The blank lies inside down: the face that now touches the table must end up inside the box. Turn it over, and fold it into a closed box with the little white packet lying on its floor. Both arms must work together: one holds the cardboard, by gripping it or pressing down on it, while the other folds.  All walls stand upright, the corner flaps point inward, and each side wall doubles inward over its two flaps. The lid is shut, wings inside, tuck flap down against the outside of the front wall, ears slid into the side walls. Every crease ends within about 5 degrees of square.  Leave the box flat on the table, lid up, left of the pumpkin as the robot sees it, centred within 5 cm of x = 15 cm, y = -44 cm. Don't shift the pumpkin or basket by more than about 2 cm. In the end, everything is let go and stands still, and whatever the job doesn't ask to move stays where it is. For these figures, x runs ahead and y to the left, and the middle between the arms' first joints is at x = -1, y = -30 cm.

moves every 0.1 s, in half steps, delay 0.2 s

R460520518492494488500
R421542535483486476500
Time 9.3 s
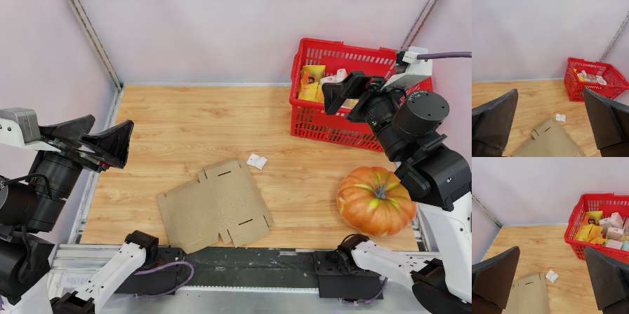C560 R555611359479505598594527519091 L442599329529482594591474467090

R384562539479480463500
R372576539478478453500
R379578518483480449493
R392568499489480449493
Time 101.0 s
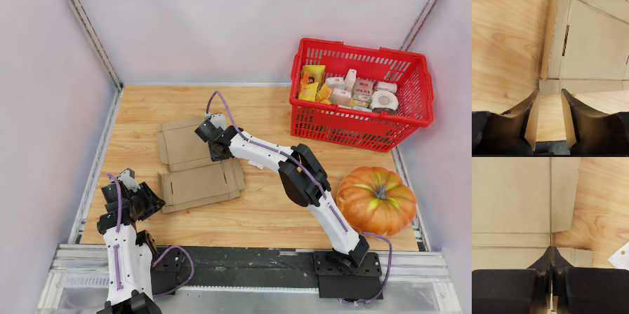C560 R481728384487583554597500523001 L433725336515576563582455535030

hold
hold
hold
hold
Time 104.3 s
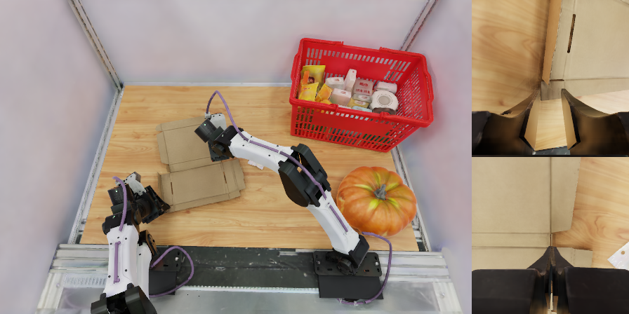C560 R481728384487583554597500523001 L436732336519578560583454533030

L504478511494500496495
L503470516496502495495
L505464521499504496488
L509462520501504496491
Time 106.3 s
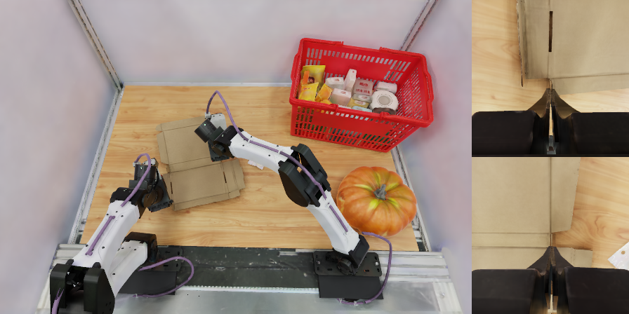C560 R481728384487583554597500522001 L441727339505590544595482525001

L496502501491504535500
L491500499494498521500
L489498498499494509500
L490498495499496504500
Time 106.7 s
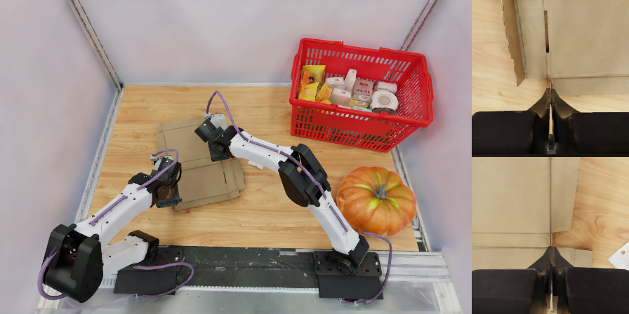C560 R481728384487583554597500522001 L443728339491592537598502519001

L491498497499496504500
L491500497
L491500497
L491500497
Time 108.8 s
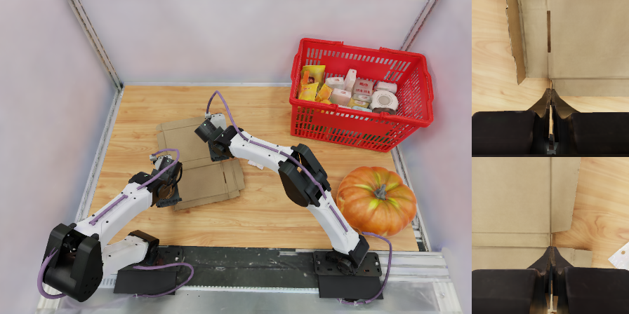C560 R481728384487583554597500522001 L442727339489592538598503521001

L499502498498500501514
L499502498498500501513
L499502498498500501511
L515500506502502493500
L520500508502504489500
L520500510502504489500
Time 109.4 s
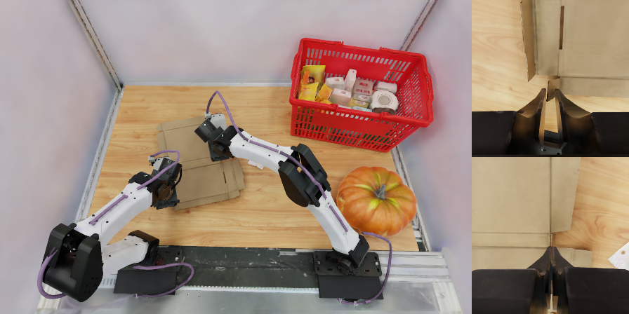C560 R481728384487583554597500522001 L439728338483592536597509523013

L523472501502504489500
L524444490503504491500
L521438489504502492500
R501500497506500500500 L518426502506512494500
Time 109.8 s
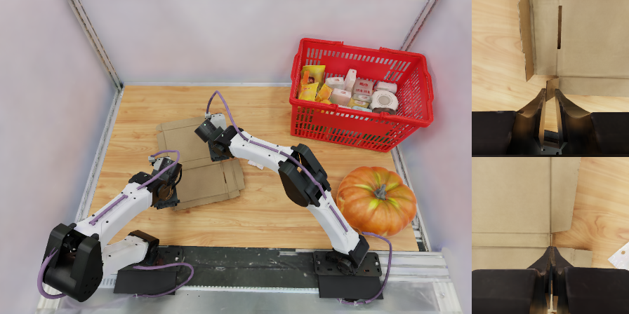C560 R481728384487583554597500522001 L440726338485592536597507522013

R503500495513500502500 L510430516504520494500
R503500495518500502500 L506434523503526497500
R505498496525500504500 L509440546505534496500
R503498497529502505500 L510454560507540496500
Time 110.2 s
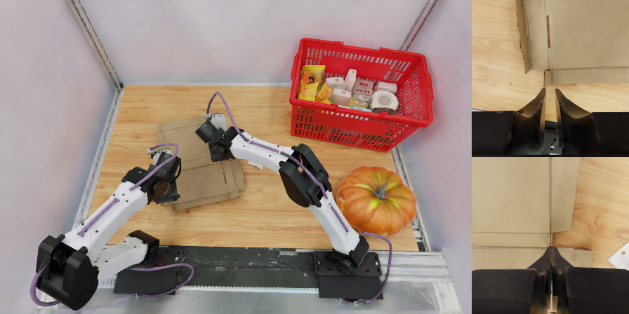C560 R481728384486581557597501523001 L443714341491590543599503516013

R503498497529502505500 L514466567505540496500
R503498497529502505500 L519474582511544494495
R503498497529502505500 L526474597516546492500
R503498497527502506500 L527476599520544491500
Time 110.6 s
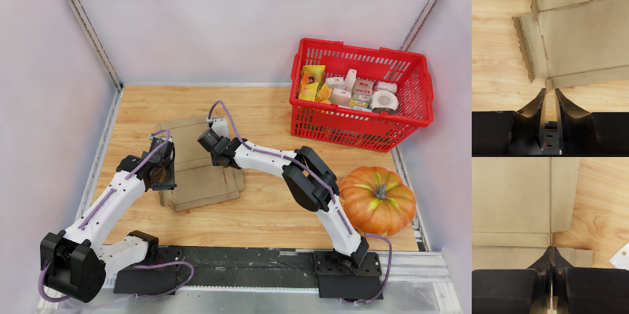C560 R481727383484572567597501523001 L443710349497590543600502501012

R504498499520502504500 L525480606522544490500
R503498501511502502500 L526482609524546490500
L526482609524544490500
L525484612524544490500
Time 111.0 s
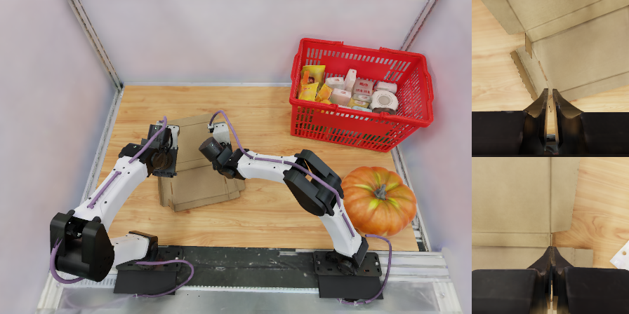C560 R482727381483564575597500523001 L444710361506589546599501484007

L524484614526546489500
L521484611526544489500
L516486611526544489494
L514488611526546489494
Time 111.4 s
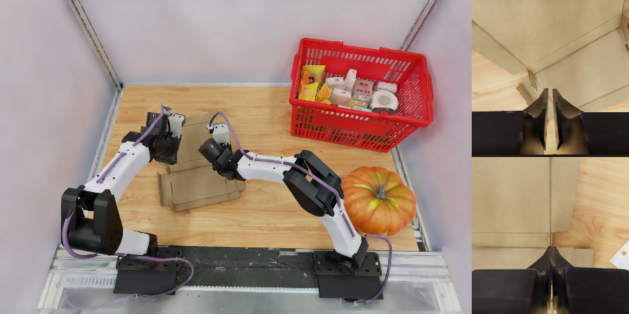C560 R482727381483564575597500523001 L445711375517586548595499468007

L513486607526544489500
L509498601524536490500
L507510589520526491500
L507520576516518490500
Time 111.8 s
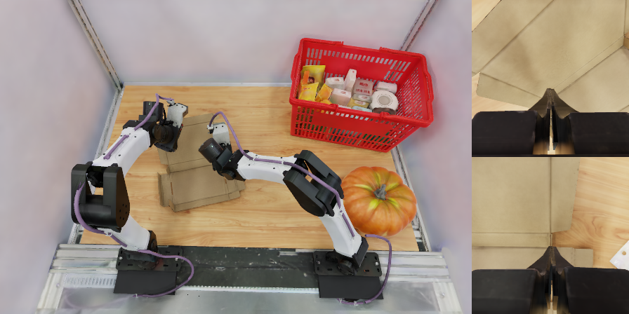C560 R482727381483564575597500523001 L444714388527583549588499453000

L506526568514512491500
L503530560514510491500
L504530556515508493500
L507516546515508493500
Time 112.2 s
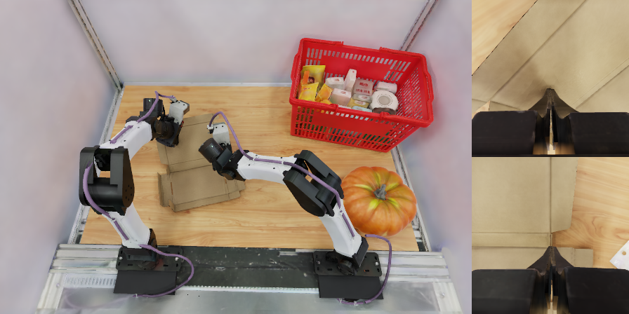C560 R482727381483564575597500523001 L443722396530582548586499449000

L507514540515506493500
L508512535515506493500
L506516532513506494500
L508518523510506492500
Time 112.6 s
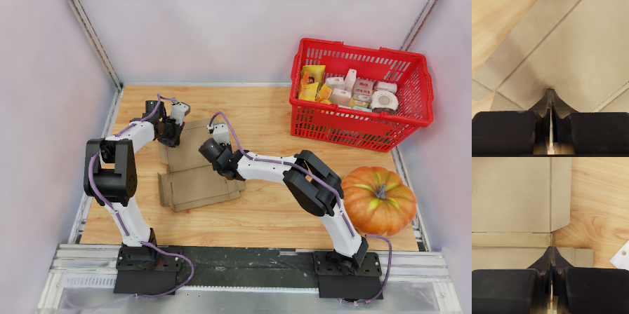C560 R482727381483564575597500523001 L443726400530581550586500449000

L507520515508506493500
L507516508506506494500
L508518504506506494500
L509522501504506492500
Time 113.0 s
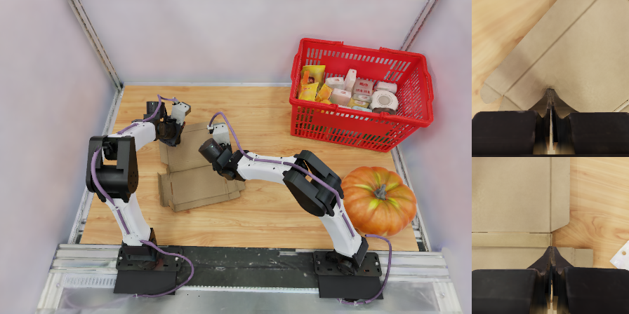C560 R482727381483564575597500523001 L443729402530580552586501448000

L508524499504504492500
L508526499502504493500
L508520499502504493500
L508512499502504493500
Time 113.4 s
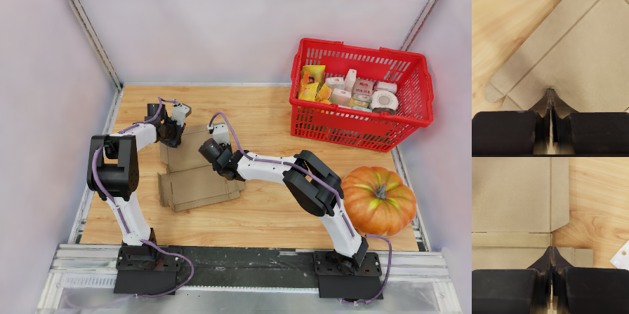C560 R482727381483564575597500523001 L443732402530580552585501448000

L508508499504504492500
L508506497502504493500
L508506497502504493500
L508506497502504493500
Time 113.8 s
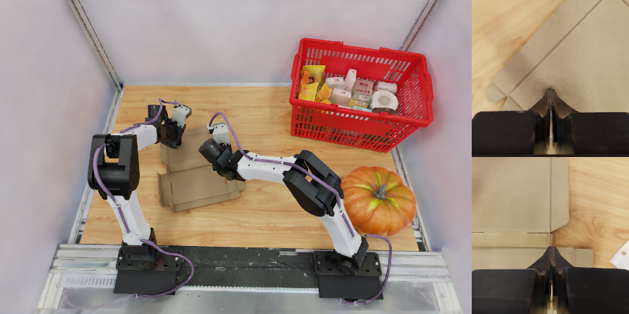C560 R482727381483564575597500523001 L443733403531579552585501448000

L508506497502504493500
L507506496
L506506494
L504506494
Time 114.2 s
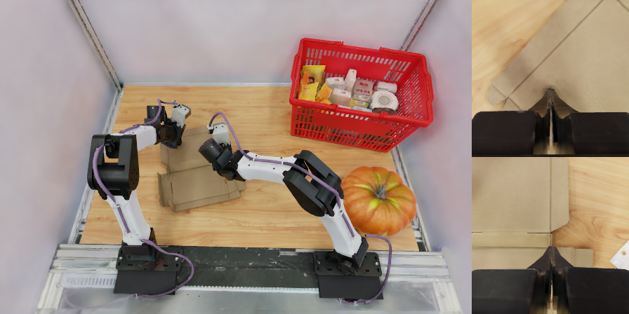C560 R482727381483564575597500523001 L443733403533578554585500447000

L504506492
L504506492
L502506493
L502506493
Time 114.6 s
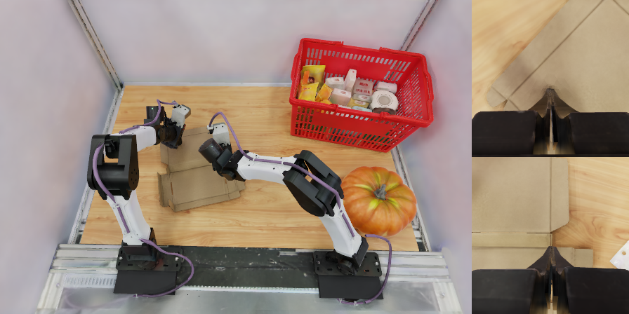C560 R482727381483564575597500523001 L443733403534577554585500447000

L500504494
L507466470496500501514
L511430446496500501514
L517420420496500501527
L521414411498500501516
L526416421506498500511
L519440449506496500500
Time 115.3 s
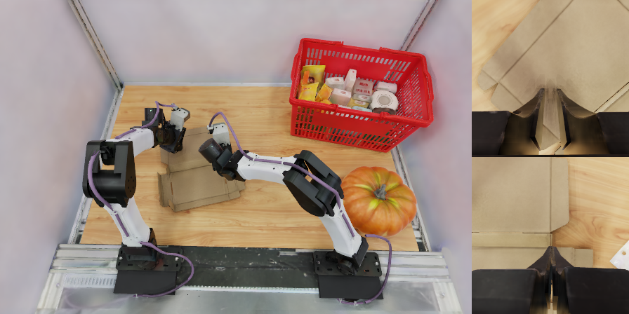C560 R482727381483564575597500523001 L444727393534579550584498446027

L516460446504494501515
L514468442505494503515
L517474427505492503511
L512466449509492503500
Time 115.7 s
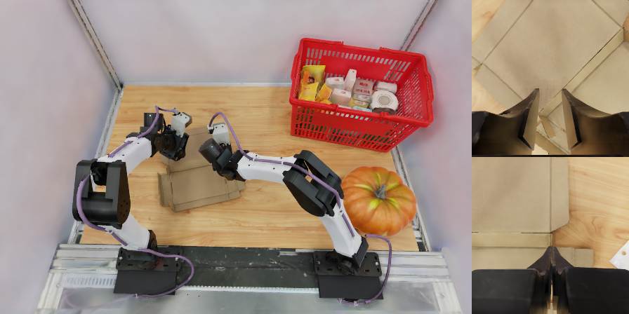C560 R482727381483564575597500523001 L448723382536580549583496444042

L511474458511492502514
L509490457512490504514
L511506439508490504511
L509494465512490504500
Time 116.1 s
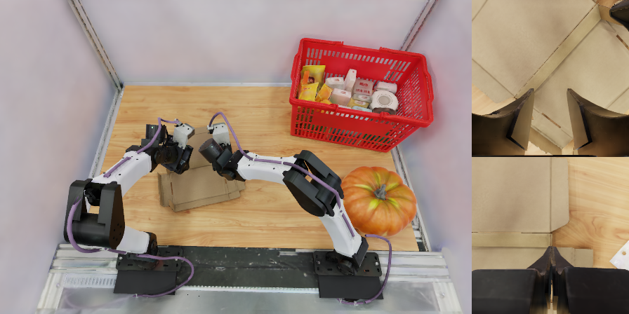C560 R482727381483564575597500523001 L451723370537580547582495444055

L507498489518490502515
L503510503520488502515
L503526497516488503511
L504518501518490502500
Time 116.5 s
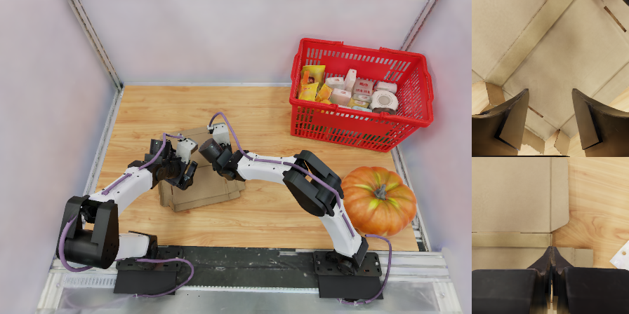C560 R482727381483564575597500523001 L453728359536581545582495443069

L505496521522490501500
L502490537525490500500
L501496535521490499500
L500502532517492501500
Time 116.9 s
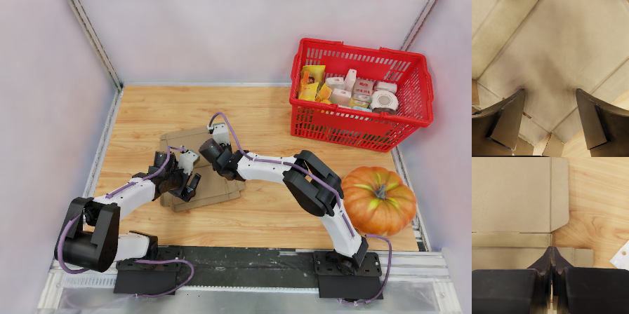C560 R482727381483564575597500523001 L454734355535582546583496444070

L498504526513492502500
L496508520509492503500
L494514515506492504500
L495514510503492503500
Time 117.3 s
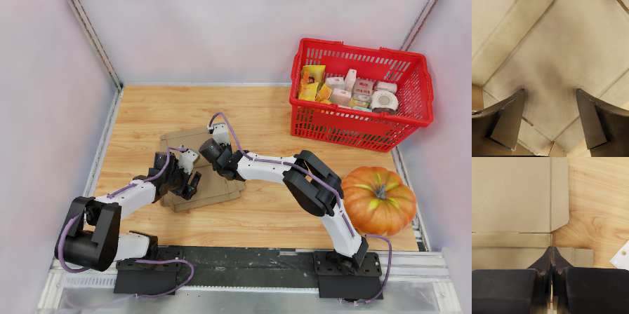C560 R482727382483564575597500523001 L454734358536578551583498444070

L493520504501492504500
L492526501499492504500
L491526497497492505500
L492522494496492506500
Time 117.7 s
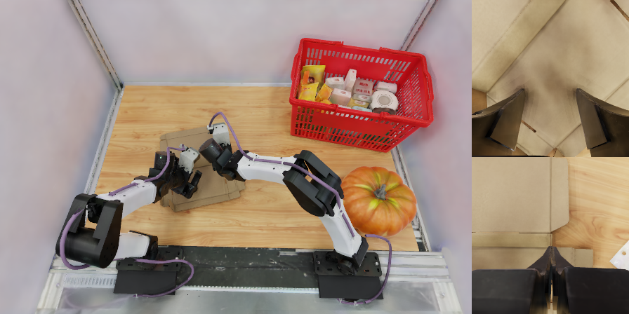C560 R482727382483564575597500523001 L455734360537576554583499444070

L491520492496492506500
L490520489494492506500
L490520489494492506500
L490520489494492506500
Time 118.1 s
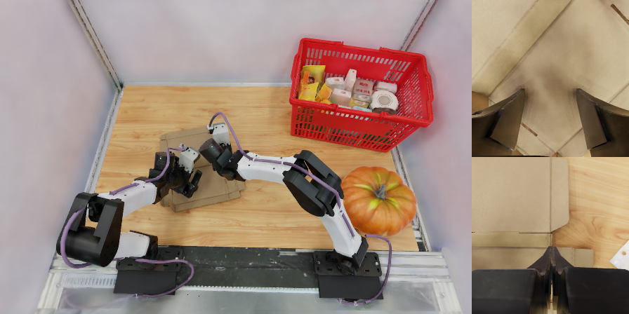C560 R482727382483564575597500523001 L455734361537575555583500444070

L490520489494492506500
L490520489494492506500
L490520489492492507500
L490520489492492507500
L490522489492492507500
L490520489494492506500
L490520489494492506500
L490520489494492506500
R502502493497500499509 L490520489494492506500
R502504489494500500500 L490520489494492506500
R505506484491500499500 L490520489494492506500
R506508481489500498500 L490520489492492507500
R505510477487500498500 L490520489492492507500
R508512474484500497500 L489520487492492507500
R509516472480500496500 L490520489492492507500
R511520469478500497500 L490520489492492507500
R510522467477500495500 L490520489492492507500
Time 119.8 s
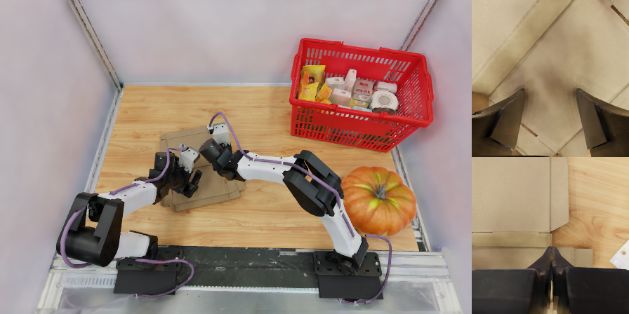C560 R482727381483564575597499522002 L455734361537574555583500444070

R509526465475500496500 L490520489494492506500
R506526468477500495500 L490520489492492507500
R507526472478500497500 L490520489492492507500
R505520477482500498500 L490520489492492507500
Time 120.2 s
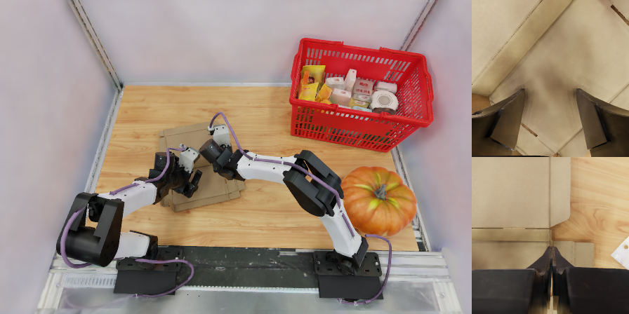C560 R483729379484569570597500523002 L455734361537574555583500444070

R504512482487502498500 L490518489494492506500
R502504487489502499500 L490520489492492507500
R501500489492502501500 L490520489492492507500
R501498491492502501500 L489520487492492507500
